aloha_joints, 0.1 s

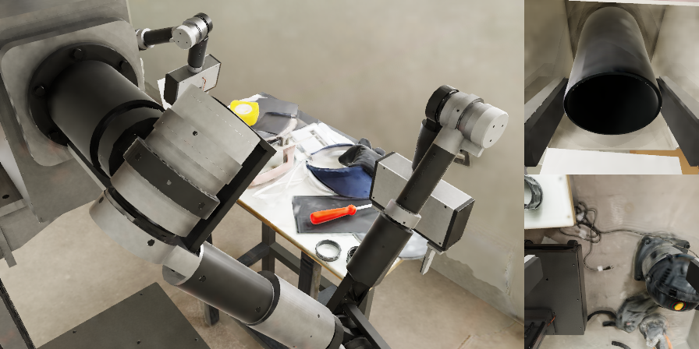R joints 127 -74 -83 -107 15 145 -2, 397 -421 166, 0 0 -100, -2 -100 0, 82. L joints -120 -72 150 -111 -32 126 13, 414 325 85, -5 31 -95, -98 -18 0, 46. Camera -158 -720 795, 49 61 -62, 78 -63 0
[-2.103, -1.264, 2.625, -1.930, -0.561, 2.198, 0.235, 0.56, 2.215, -1.287, -1.447, -1.861, 0.266, 2.525, -0.036, 1.00]

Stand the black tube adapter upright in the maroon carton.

[-2.076, -1.284, 2.602, -1.923, -0.528, 2.204, 0.260, 0.76, 2.215, -1.287, -1.447, -1.861, 0.266, 2.525, -0.036, 1.00]
